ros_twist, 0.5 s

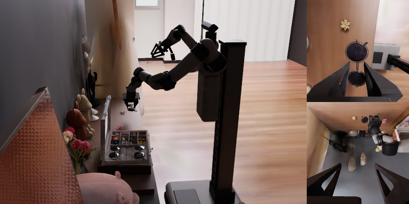R 280 -253 399, 78 0 -62, 2 100 2, 89. L 428 -164 87, 3 -27 -96, -100 -7 -1, 38. Camera 482 1800 838, -9 -93 -34, -100 10 0

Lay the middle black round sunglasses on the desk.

right_twist: {linear: {x: 0.000, y: 0.000, z: 0.000}, angular: {x: 0.00, y: 0.00, z: 0.00}}
right_gripper: {position: 0.089}
left_twist: {linear: {x: -0.001, y: -0.001, z: -0.076}, angular: {x: 0.00, y: 0.00, z: 0.00}}
left_gripper: {position: 0.033}
